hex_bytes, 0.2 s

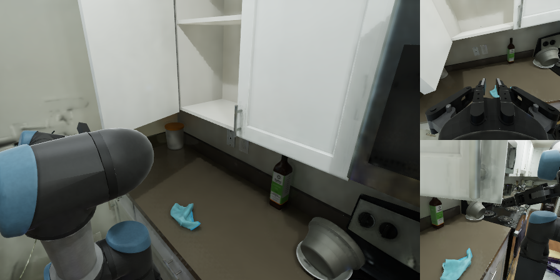R -345 410 820, 71 41 57, 56 16 -81, 24. Camera 828, 0 40 92, 100 0 0

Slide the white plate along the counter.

82F8F499378A8668EFB71
